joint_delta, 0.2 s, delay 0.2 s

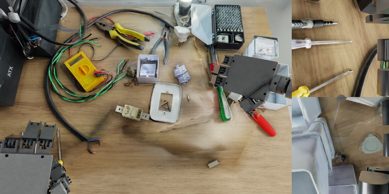R joints -69 59 -132 86 78 -31 97, 535 -339 36, 15 -41 -90, -84 -54 11, 31, tips -59 -69 134, -64 -104 128, -43 -128 131, -5 -90 65. L joints -74 -83 -26 113 101 -59 121, 330 179 108, 21 13 -97, 90 36 24, 28, tips -57 89 122, -59 121 118, -36 146 125, -11 105 32. Camera 294 -68 619, 33 2 -94, 1 -100 -2

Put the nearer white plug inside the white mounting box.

R500504503490505497489485t500498498i501502499m508521483r500500500 L500500500500500500500501t500500500i500500500m500500500r500500501
